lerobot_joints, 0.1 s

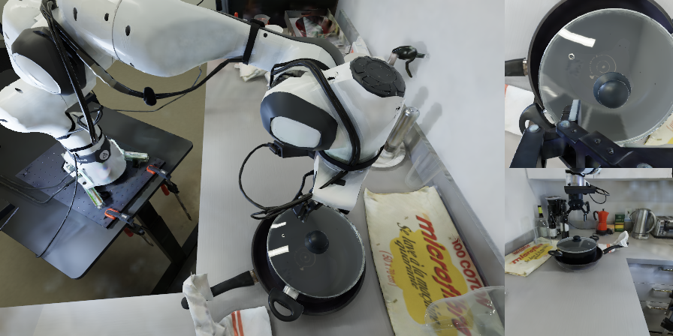R joints -2 39 6 -66 -5 105 44, 742 32 257, -1 0 -100, 63 77 0, 88. Camera 733 -277 778, -27 54 -80, 90 44 -1
{"j1.pos": -1.6, "j2.pos": 38.8, "j3.pos": 6.1, "j4.pos": -66.3, "j5.pos": -4.5, "j6.pos": 104.8, "j7.pos": 43.9, "grip.pos": 100}

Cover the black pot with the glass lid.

{"done": true}
